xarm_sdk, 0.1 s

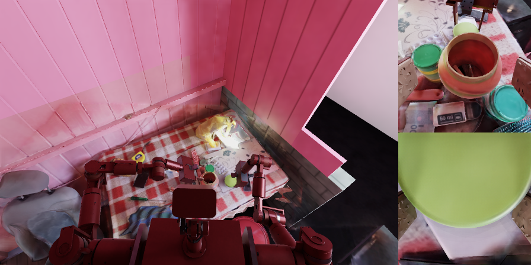R 487 -241 21, 0 21 -98, 100 -3 0, 73. L 449 -6 189, 14 -73 -67, -98 -22 3, 74. Camera -80 -17 1224, 63 2 -78, 3 -100 0
right.set_servo_cartesian([486.6, -241.1, 20.9, -179.8, -12.1, 88.1])
right.set_gripper_position(837)
left.set_servo_cartesian([449.1, -6.0, 188.6, 177.7, -48.0, -75.8])
left.set_gripper_position(849)

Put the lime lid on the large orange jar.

right.set_servo_cartesian([486.8, -241.2, 21.0, -179.9, -12.0, 88.1])
right.set_gripper_position(753)
left.set_servo_cartesian([452.4, 2.0, 183.5, 177.2, -53.3, -82.4])
left.set_gripper_position(850)
